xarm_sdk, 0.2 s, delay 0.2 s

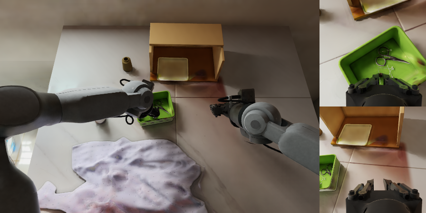R 548 -216 97, 55 21 -81, 18 -98 -13, 25. L 557 26 13, 29 -12 -95, -38 -93 0, 10. Camera 127 -9 936, 45 0 -89, 0 -100 0
right.set_servo_cartesian([548.3, -215.9, 97.3, -170.9, -34.7, 5.1])
right.set_gripper_position(240)
left.set_servo_cartesian([556.7, 25.9, 12.8, 179.8, -18.1, -22.2])
left.set_gripper_position(91)

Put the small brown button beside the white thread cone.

right.set_servo_cartesian([548.4, -215.9, 97.5, -170.9, -34.7, 5.1])
right.set_gripper_position(246)
left.set_servo_cartesian([556.2, 26.9, 45.2, 179.8, -17.8, -22.3])
left.set_gripper_position(0)
